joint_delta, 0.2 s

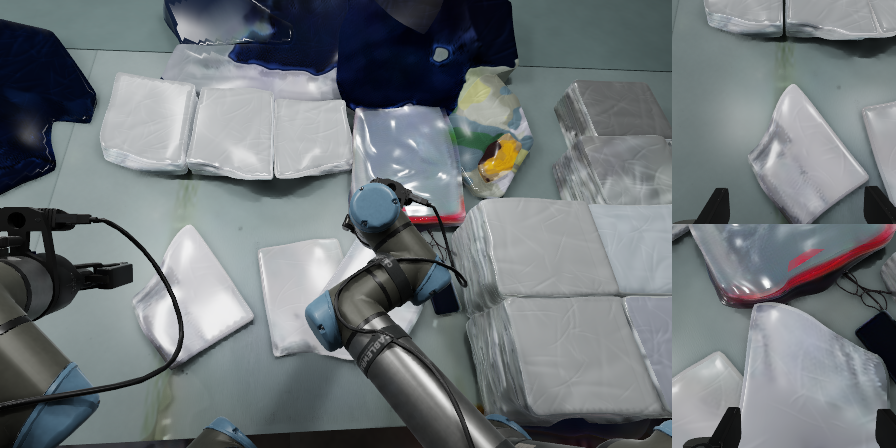R joints -57 -86 -112 -66 72 59, 513 -180 239, 26 -24 -94, -47 -88 9, 88. L joints -46 -55 -109 -85 72 40, 379 313 435, 48 0 -88, 0 -100 1, 87. Camera 142 7 1051, 45 -10 -89, -5 -99 9

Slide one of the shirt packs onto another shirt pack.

R544410500532468620500
